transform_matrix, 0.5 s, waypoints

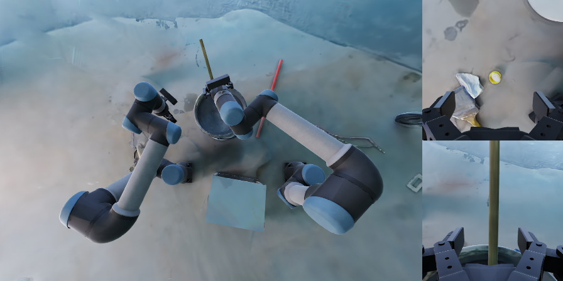R 449 126 414, 75 26 -61, 33 -94 0, 60. L 326 391 301, -5 4 -100, -68 -73 0, 85. Camera 73 77 1118, 14 9 -99, 0 -100 -9
right matrix: 0.574 0.333 0.748 0.449 0.205 -0.943 0.262 0.126 0.793 0.003 -0.609 0.414; gripper: 0.060
left matrix: 0.733 -0.679 -0.046 0.326 -0.678 -0.734 0.039 0.391 -0.061 0.002 -0.998 0.301; gripper: 0.085

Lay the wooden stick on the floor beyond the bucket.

right matrix: 0.574 0.332 0.749 0.506 0.203 -0.943 0.262 0.143 0.793 0.002 -0.609 0.370
left matrix: 0.733 -0.679 -0.046 0.326 -0.678 -0.734 0.040 0.391 -0.061 0.002 -0.998 0.300
